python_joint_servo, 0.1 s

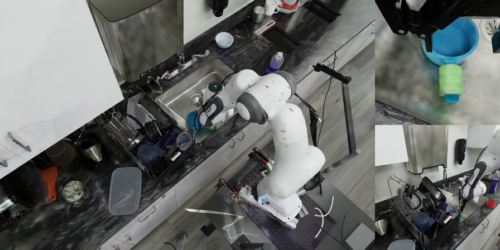R joints -4 33 -3 -131 6 169 -33, 525 -82 123, 7 -3 -100, 33 -94 5, 78. Camera 49 510 1491, 34 -31 -89, -67 -74 0
arm.servo_j([-0.072, 0.577, -0.059, -2.295, 0.103, 2.942, -0.582])
arm.gripper.move(0.078)

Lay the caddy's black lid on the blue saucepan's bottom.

arm.servo_j([-0.097, 0.278, -0.018, -2.528, 0.159, 2.975, -0.589])
arm.gripper.move(0.088)
